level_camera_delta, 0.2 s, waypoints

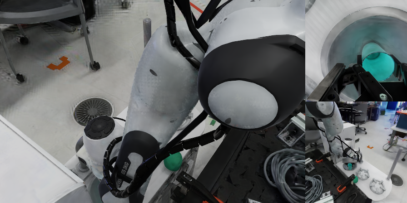R -121 825 367, -1 100 0, 21 1 -98, 48. Camera 813, 0 74 67, 100 0 0

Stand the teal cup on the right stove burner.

R500500500499500499460
